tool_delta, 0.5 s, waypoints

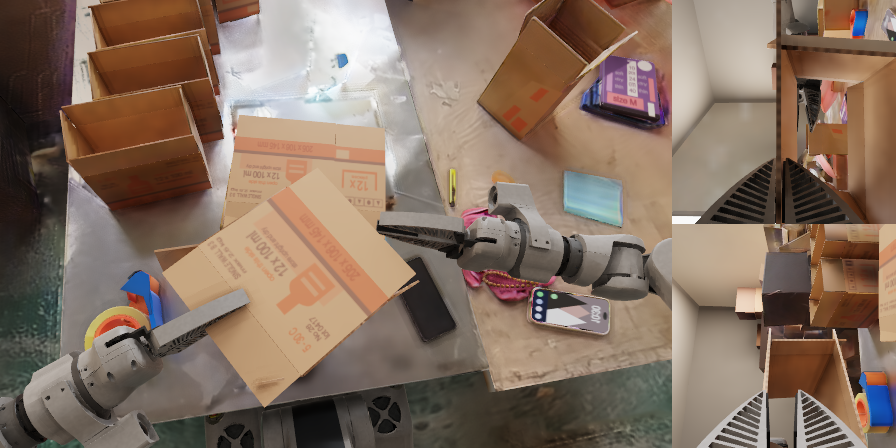R 131 593 244, -99 2 16, 2 100 3, 22. L -69 561 121, 85 -5 53, 4 100 3, 4. Camera 903, 9 92 38, 100 -9 0

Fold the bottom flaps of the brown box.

R468482521509500510502 L500500500500500500497
